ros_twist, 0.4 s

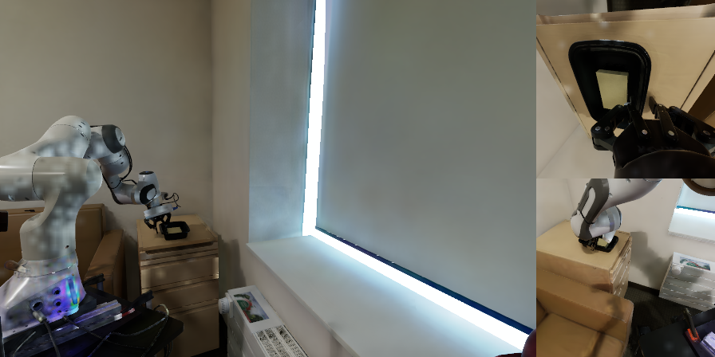R 691 371 31, 31 9 -95, -79 58 -20, 38. Camera -364 -818 519, 88 45 -13, 46 -89 2

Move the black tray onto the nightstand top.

twist: {linear: {x: -0.023, y: -0.010, z: 0.067}, angular: {x: 0.00, y: 0.00, z: 0.00}}
gripper: {position: 0.038}
